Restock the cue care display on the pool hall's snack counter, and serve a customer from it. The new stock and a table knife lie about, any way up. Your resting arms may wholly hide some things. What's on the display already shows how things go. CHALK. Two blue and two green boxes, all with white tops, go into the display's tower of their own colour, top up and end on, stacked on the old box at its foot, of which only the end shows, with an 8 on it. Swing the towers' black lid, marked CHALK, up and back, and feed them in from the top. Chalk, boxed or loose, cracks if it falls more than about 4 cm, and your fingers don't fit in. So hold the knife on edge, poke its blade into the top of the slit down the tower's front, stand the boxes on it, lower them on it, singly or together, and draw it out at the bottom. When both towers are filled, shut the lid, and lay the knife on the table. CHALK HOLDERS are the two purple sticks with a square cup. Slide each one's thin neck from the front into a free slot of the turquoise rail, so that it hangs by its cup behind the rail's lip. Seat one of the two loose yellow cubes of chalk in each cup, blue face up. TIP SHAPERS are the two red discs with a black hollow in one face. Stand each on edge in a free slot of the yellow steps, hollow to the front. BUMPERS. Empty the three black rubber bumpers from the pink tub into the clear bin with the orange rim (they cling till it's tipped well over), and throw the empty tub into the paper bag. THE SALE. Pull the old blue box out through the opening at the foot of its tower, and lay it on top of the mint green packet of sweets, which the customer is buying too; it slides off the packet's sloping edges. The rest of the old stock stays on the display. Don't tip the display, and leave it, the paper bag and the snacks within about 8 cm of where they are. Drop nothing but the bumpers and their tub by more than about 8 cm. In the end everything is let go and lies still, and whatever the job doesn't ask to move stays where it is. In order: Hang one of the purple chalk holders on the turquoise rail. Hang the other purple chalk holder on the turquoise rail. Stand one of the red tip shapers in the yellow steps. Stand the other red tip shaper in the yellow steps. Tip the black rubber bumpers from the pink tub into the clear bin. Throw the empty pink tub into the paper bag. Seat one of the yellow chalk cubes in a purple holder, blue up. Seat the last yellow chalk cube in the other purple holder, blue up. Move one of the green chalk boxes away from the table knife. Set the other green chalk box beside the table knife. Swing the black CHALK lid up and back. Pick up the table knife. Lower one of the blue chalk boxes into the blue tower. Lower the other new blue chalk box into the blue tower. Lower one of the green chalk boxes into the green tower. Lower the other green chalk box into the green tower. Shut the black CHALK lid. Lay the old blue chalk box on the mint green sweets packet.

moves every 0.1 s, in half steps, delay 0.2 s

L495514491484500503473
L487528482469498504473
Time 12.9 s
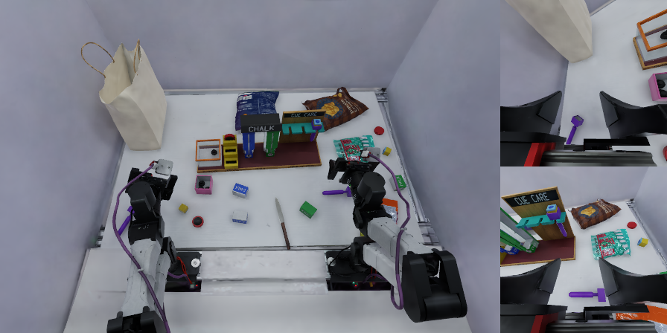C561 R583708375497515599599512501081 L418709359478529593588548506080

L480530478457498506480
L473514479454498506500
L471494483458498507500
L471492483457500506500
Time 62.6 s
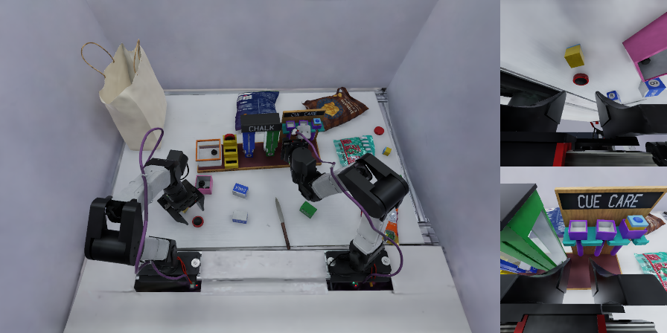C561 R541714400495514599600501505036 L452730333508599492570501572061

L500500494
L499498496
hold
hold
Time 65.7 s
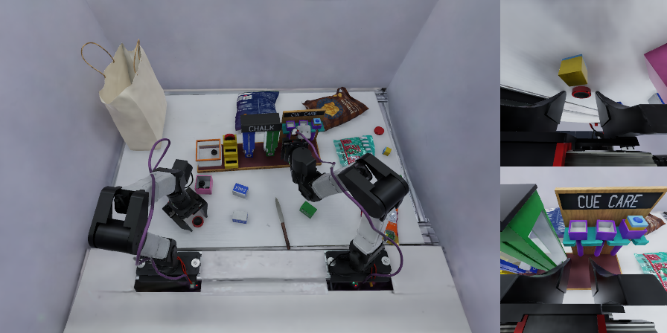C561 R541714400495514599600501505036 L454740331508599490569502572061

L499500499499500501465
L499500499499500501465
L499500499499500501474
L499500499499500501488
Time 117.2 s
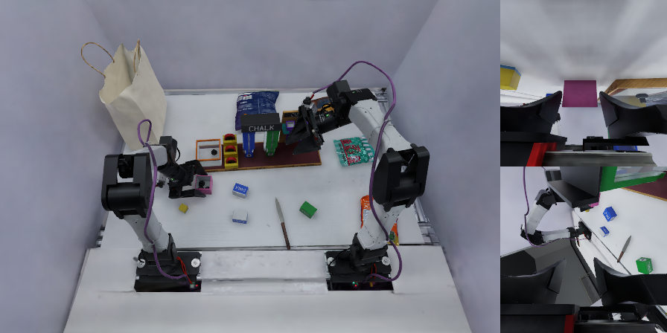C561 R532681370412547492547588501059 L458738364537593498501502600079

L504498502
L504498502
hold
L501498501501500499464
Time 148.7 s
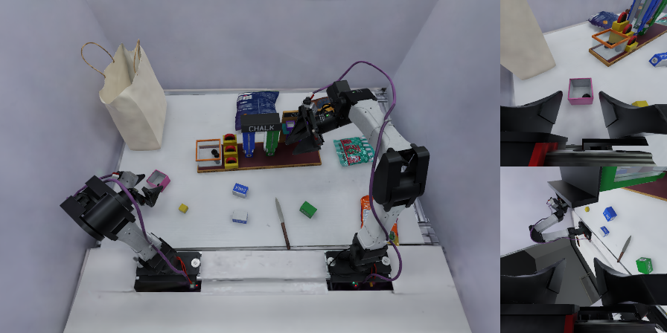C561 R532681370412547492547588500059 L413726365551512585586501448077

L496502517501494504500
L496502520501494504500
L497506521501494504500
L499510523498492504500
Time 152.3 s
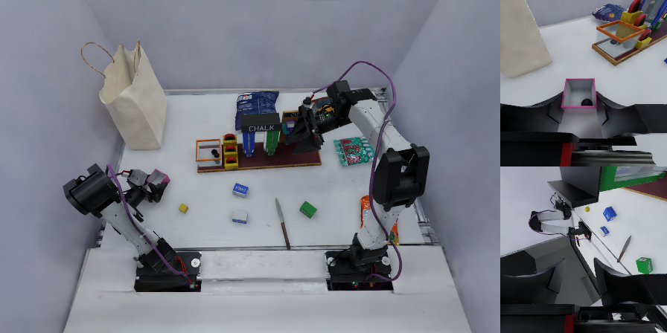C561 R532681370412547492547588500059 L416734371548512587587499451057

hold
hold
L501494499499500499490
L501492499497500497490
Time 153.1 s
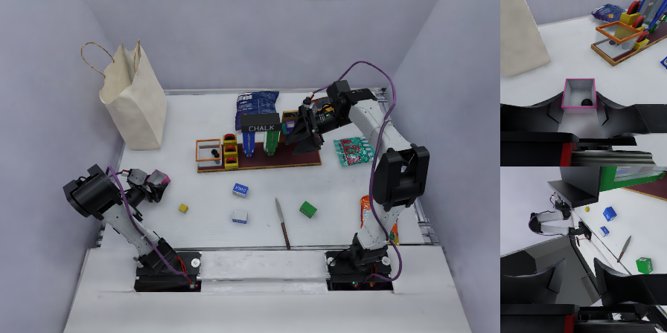C561 R532681370412547492547588500059 L417733370549514586587496451057

L494452527496494520490
L508462525490494519490
L520478520483494520490
L526486520479496524490
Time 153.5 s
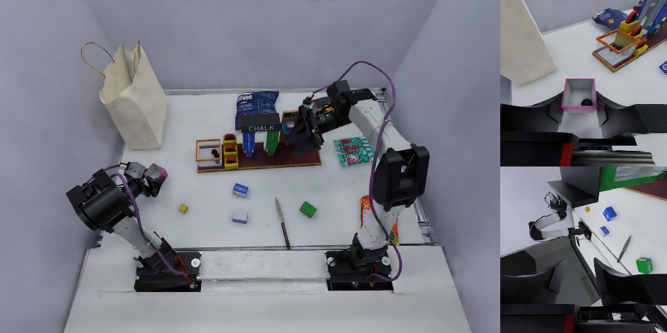C561 R532681370412547492547588500059 L417724374548516586587503451057

L524478530481496533490
L519470537485498540490
L522464542487500546490
L520458546489502550490
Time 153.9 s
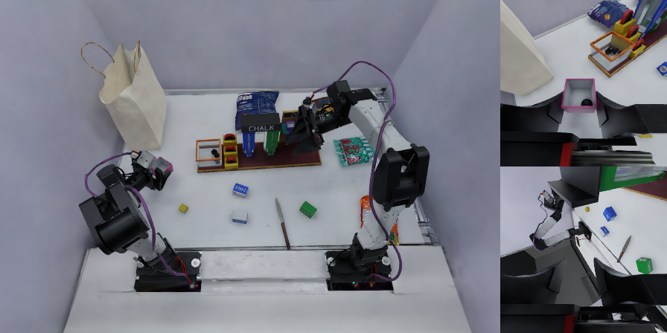C561 R532681370412547492547588500059 L425718377549528583584511447057

L523454547491504553490
L523450547493504555490
L524452545497506556490
L524452545497506556490
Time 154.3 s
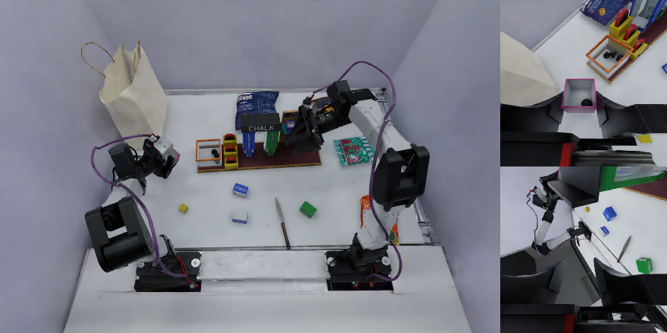C561 R532681370412547492547588500059 L433710384548541578575528440057

L524450545502508557490
L524448545504508555490
L527452548505508554490
L530458548507508553490
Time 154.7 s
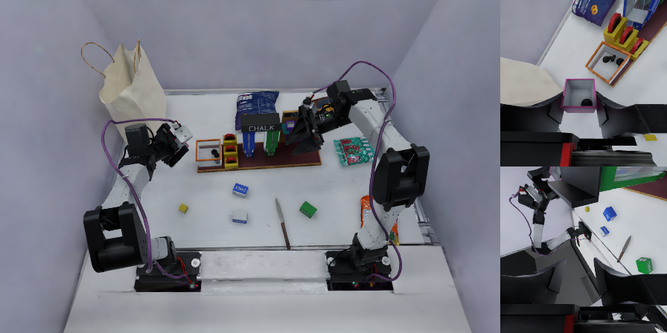C561 R532681370412547492547588500059 L440702389544551573561542433057

L526470547507506544490
L515478541509502535490
L505482539510500526490
L501482537510498520490
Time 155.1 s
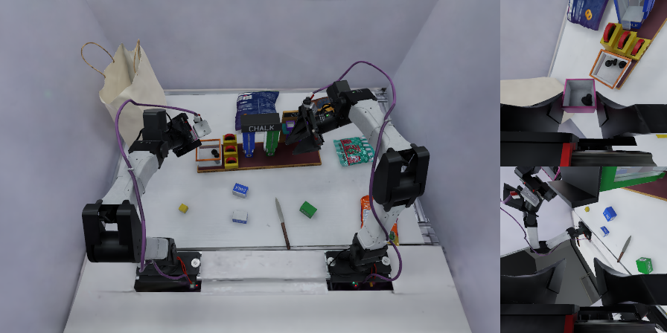C561 R532681370412547492547588500059 L449696394539560570542555428057

L499480535510498515490
L501484531511498512490
L503490530511496509490
L504496529509498508490
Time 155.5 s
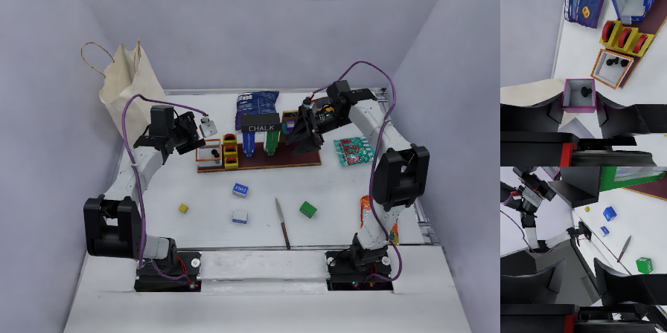C561 R532681370412547492547588500059 L451696395537563569537558428056

L507500529509498508490
L505500530509498508490
L503498530509496508490
L498494528510496505490
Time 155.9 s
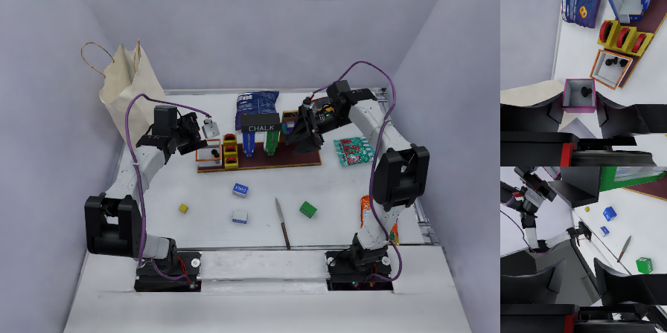C561 R532681370412547492547588500059 L452697395536564568534559426056

L496490528511494503490
L496488528511494503490
L496488528511494503490
L496488528513494502490
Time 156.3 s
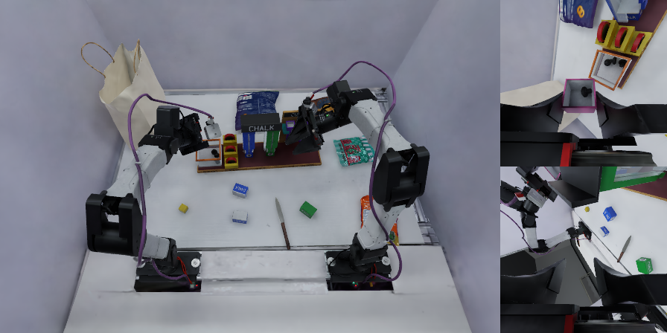C561 R532681370412547492547588500059 L453698395536565567533559426057

L497486527511496501490
L497484524511496501490
L499486517507498499490
L501488510
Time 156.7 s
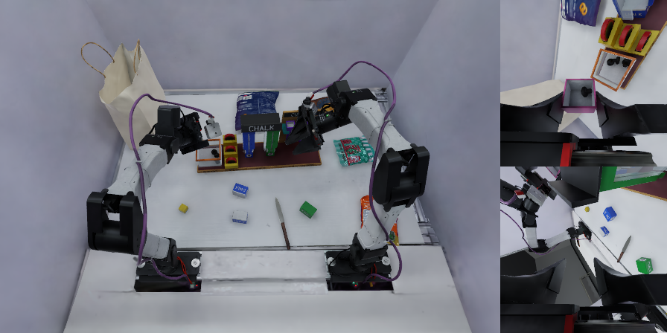C561 R532681370412547492547588500059 L452698397534564569533561428057

L502492506
L503492503
L501494501
hold
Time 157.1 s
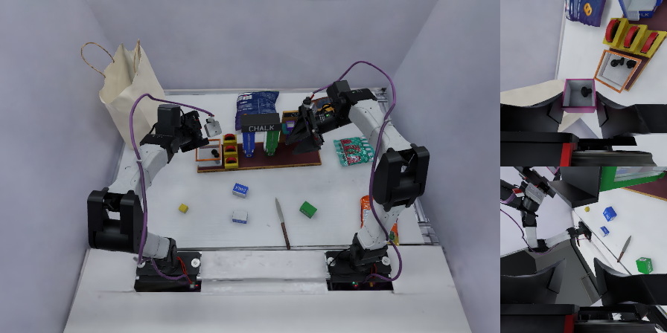C561 R532681370412547492547588500059 L452697398533562571533563430057

hold
L500502497
L500504497
L500504497
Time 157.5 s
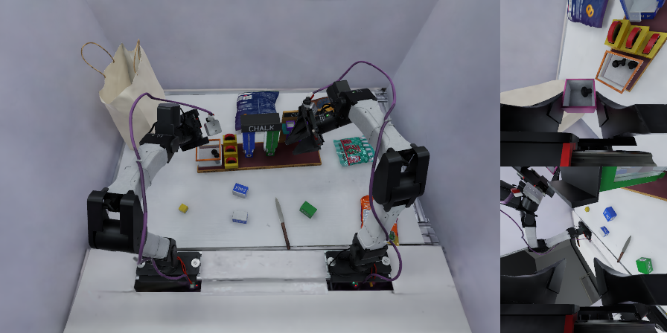C561 R532681370412547492547588500059 L452696399533562572533563430057

L500504497
L500504497
L500504497
L500504497
L495504497501500516490
L487506498501500531490
L486506499503500546490
L483506499503502554490
L482504500502502557490
L480504502504502558490
L482504500504502558490
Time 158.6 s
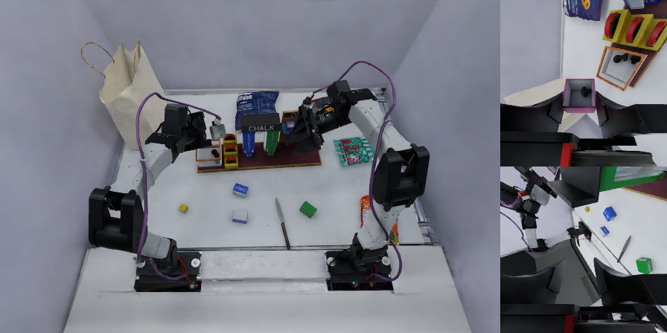C561 R532681370412547492547588500059 L453697399523566572520569430057

L482504500502502560490
L483504499502502560490
L480502499502502560490
L482498498502504560490
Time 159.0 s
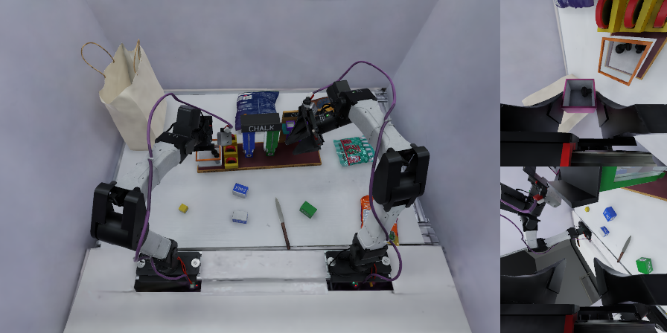C561 R532681370412547492547588500059 L454698399511569572500572431057

L482494498502504560490
L483492499502504560490
L485488498502502560490
L485486498504502561490
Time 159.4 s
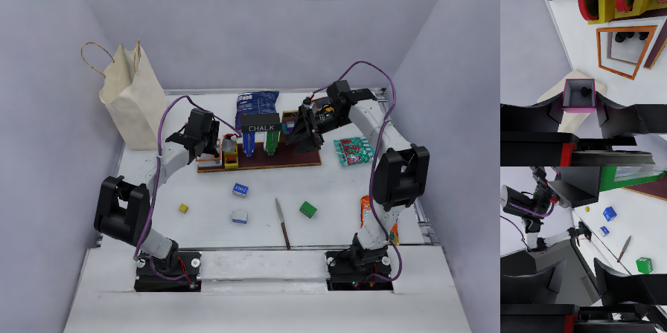C561 R532681370412547492547588500059 L455699399499569572483571431057

L486484496504502561490
L486484496502502562490
L486484496504500561490
L487484498504500561490
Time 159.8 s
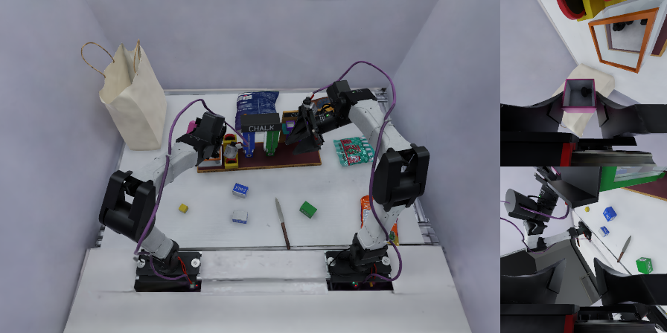C561 R532681370412547492547588500059 L457699399485567573462564433057

L487482498504500561490
L489482497506498561490
L489482497506498561490
L490484495506498561490
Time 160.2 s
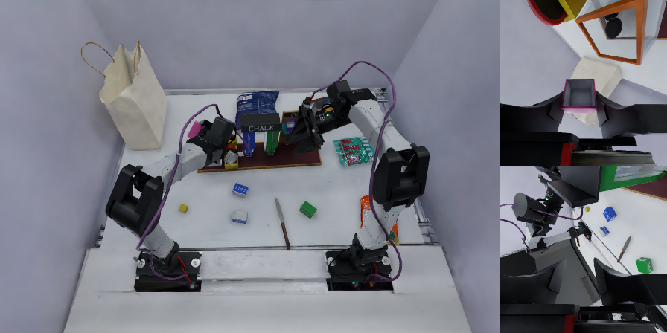C561 R532681370412547492547588500059 L458700399472562573445553435057

L491488492505496563490
L488494489502496560490
L490498485501494558490
L485498484500494548490
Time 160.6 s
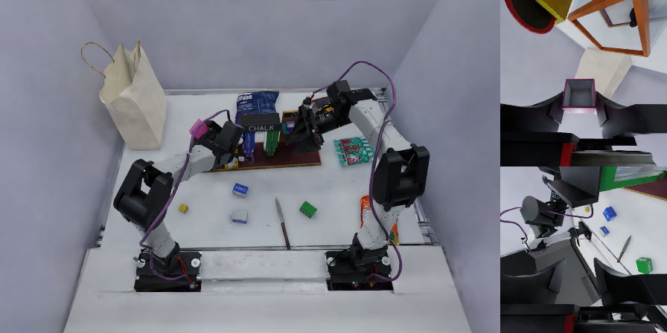C561 R532681370412547492547588500059 L460699399463555575435542437057

L484502482500494543490
L484506482499494538490
L483510481498494534490
L483512481497494530490
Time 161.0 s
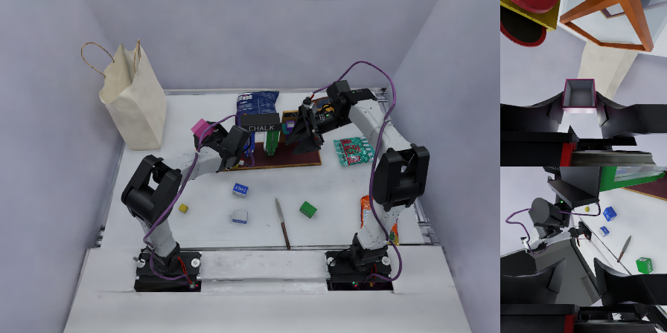C561 R532681370412547492547588500059 L461699400455547576428532438057

L480508480496494525490
L480504480497494521490
L480504480497494521490
L480504480496494520490
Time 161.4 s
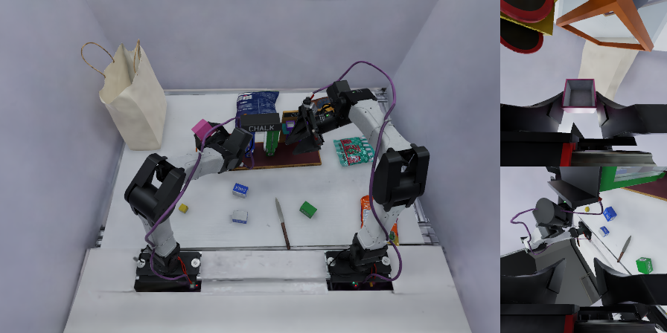C561 R532681370412547492547588500059 L462700400453545576427529438057

L483504483498496518490
L487502488498496513490
L491500492500498508490
L497498497
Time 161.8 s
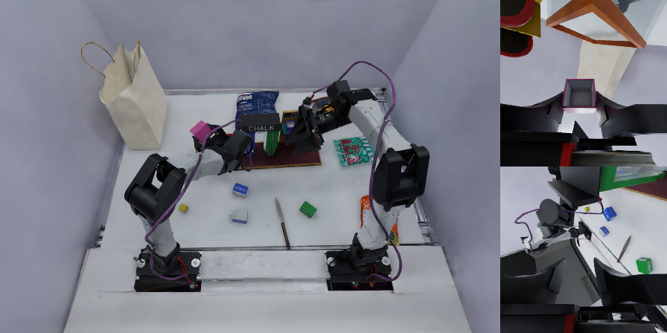C561 R532681370412547492547588500059 L460701398449543574426522436057

hold
hold
hold
hold
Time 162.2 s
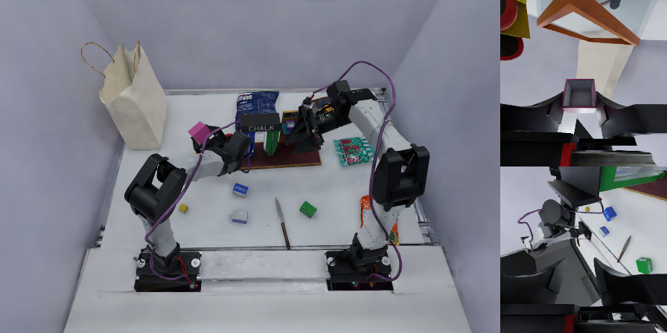C561 R532681370412547492547588500059 L459701397447542574426521436057

L493480498499498490490
L486460496501496483490
L469440495506494468490
L459418496516490451490
L449408500523488439490
L446414500524486436490
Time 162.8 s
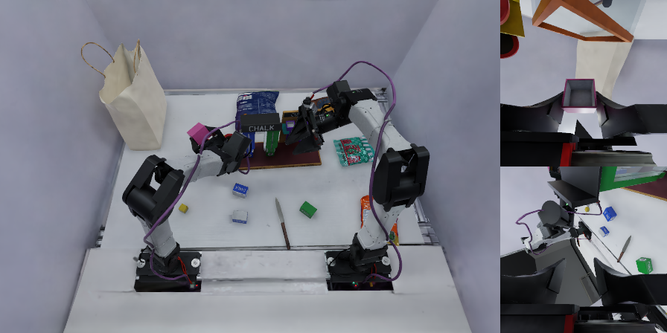C561 R532681370412547492547588500059 L457698395448544573428524435057

L451430499522486435490
L455440497519488435490
L458442495521488433490
L458440492524488433490
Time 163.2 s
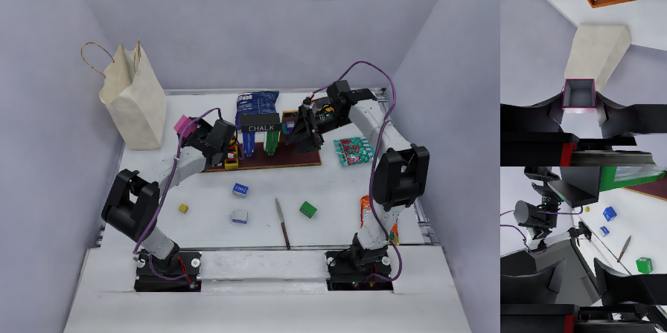C561 R532681370412547492547588500059 L448687394453548574443547433056

L461438489525488432490
L462436491527488434490
L465436491528488432490
L466438492528488432490
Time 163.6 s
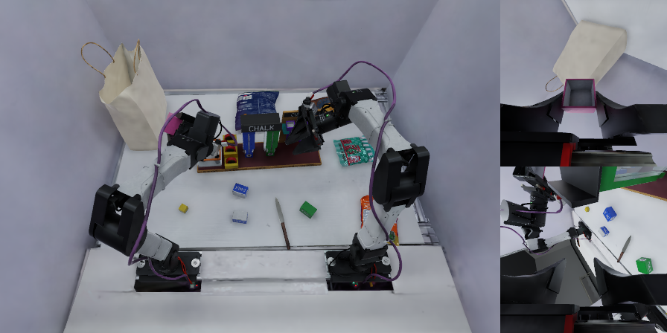C561 R532681370412547492547588500059 L440681392459552575462565434056

L471438491528490432490
L472436493531490432490
L475436493531490432490
L478434493534490433490
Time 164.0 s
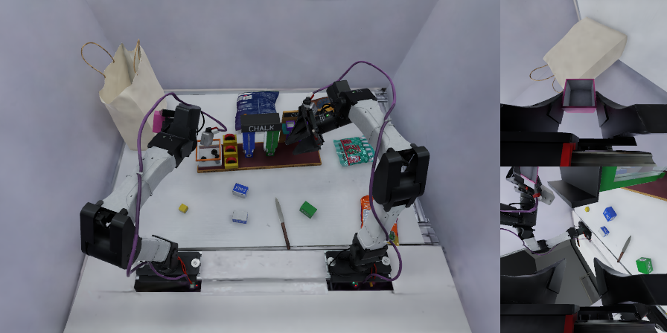C561 R532681370412547492547588500059 L432674390465553577485578439056

L479432495534490433490
L482430495535490434490
L483428496535490434490
L483428496538490434490
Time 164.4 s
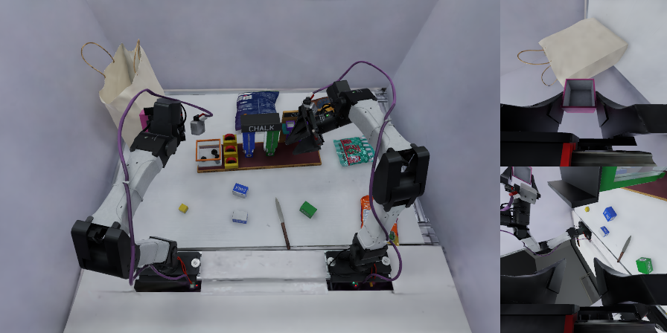C561 R532681370412547492547588500059 L426669389471552580510585449056

L485428498538492434490
L486426499541492434490
L488420505542494436490
L491418508545494436490
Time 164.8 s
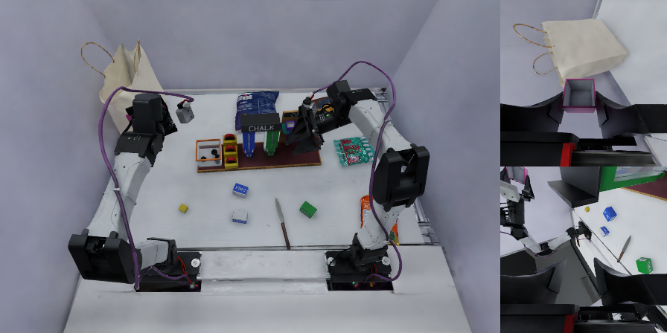C561 R532681370412547492547588500059 L420664387474548584535585462056

L491410511548496436490
L492404515550498436490
L493378517559500443490
L498356518564504448490
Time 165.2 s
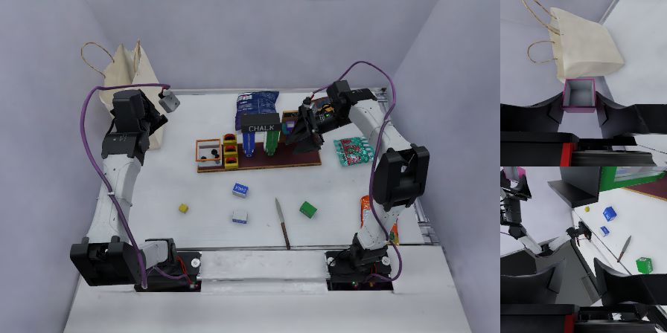C561 R532681370412547492547588500059 L414661387477545586558578476056

L503338519569506454490
L503328519572508457490
L509356513560510468490
L503380519554512465490
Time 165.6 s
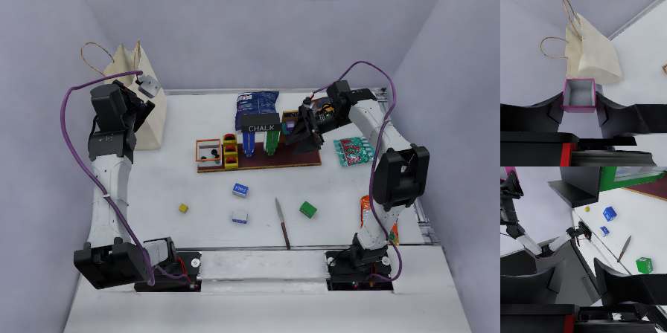C561 R532681370412547492547588500059 L410649389479531593573568494057

L499400525548514460490
L489406536549514453490
L486410547550516450490
L490412557550522450490
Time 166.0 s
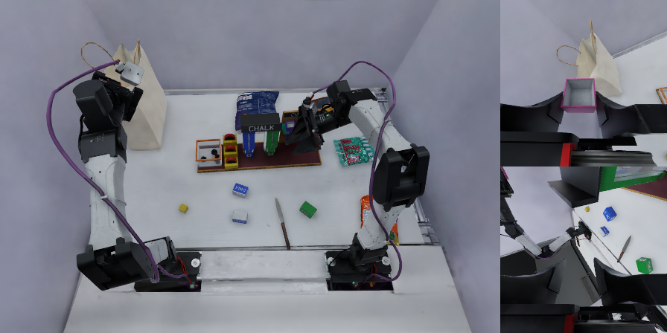C561 R532681370412547492547588500059 L406642391480519596583556506056

L492408560551526452490
L493402568552528453490
L493402573552530456490
L495414579546532462490
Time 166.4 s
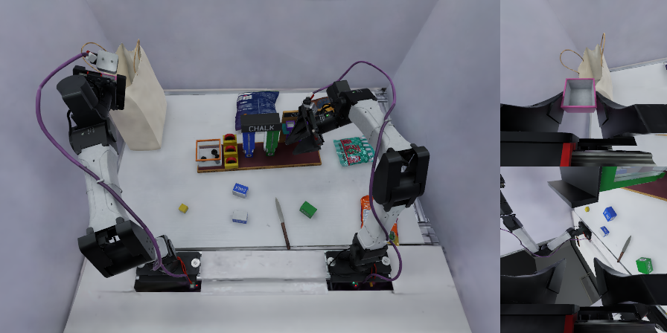C561 R532681370412547492547588500059 L400641399483511598592537511056

L494428580542532466490
L500434567536528474490
L506444564531526481490
L511450560526526485490
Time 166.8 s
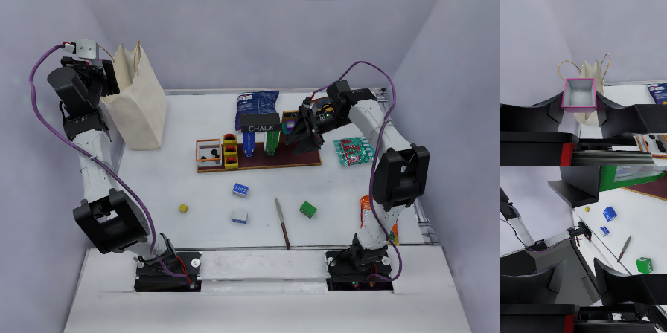C561 R532681370412547492547588500059 L395641412490502600598516509056

L512448553525524489490
L515466538517520493490
L519474521513518494490
L522474510510516496490
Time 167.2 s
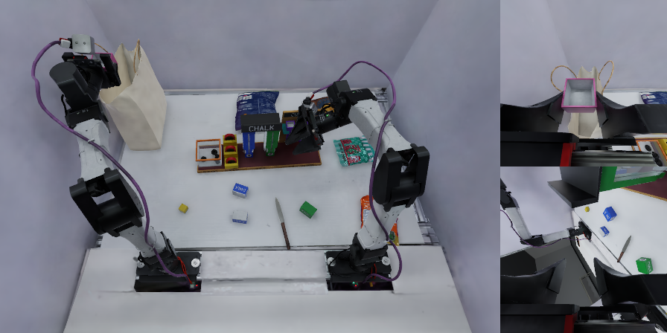C561 R532681370412547492547588500059 L393645423496499600600505504056

L522476507510516496490
L521482508507516496490
L518486508506516495490
L518488508504514496490
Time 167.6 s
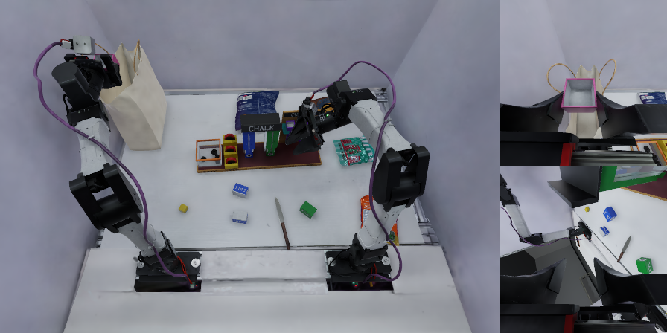C561 R532681370412547492547588500059 L393647424496499600600503504057

L519486507504514496490
L519486507504514496490
L519488507504514496490
L521488505504514496490
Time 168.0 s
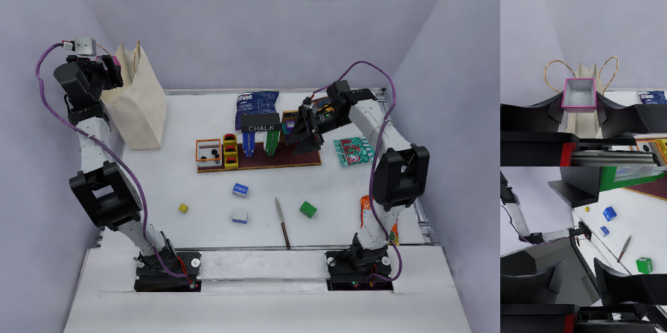C561 R532681370412547492547588500059 L393649426497501600600502503057

L521484503504514496490
L523478501507514496490
L523478501507514496490
L523478501507514496490
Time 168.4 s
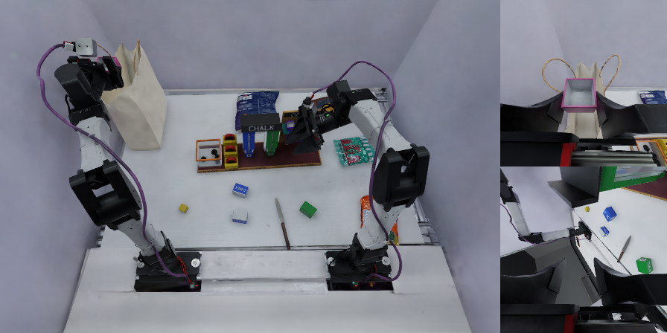C561 R532681370412547492547588500059 L392651426497502600600501503057

L523478501507514496490
L520478501507514499490
L514478501507510499490
L508480500506506500490
L503482500
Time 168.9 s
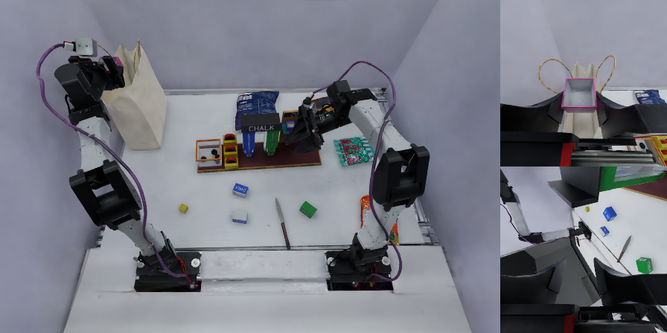C561 R532681370412547492547588500059 L395650426502501600600499498057

L499486501
L497488500
L496490501
L494494500
